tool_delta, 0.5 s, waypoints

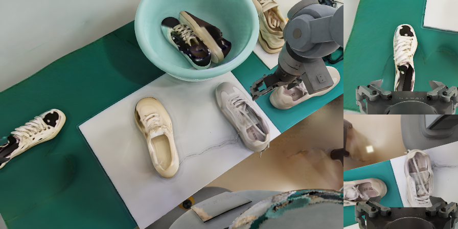R 268 790 305, 1 100 -3, -95 0 -31, 101. L -478 843 173, 22 95 22, 70 0 -72, 99. Camera 952, 0 95 30, 100 0 0

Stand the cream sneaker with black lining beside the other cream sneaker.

R500500500500500500501 L516498591500500500501
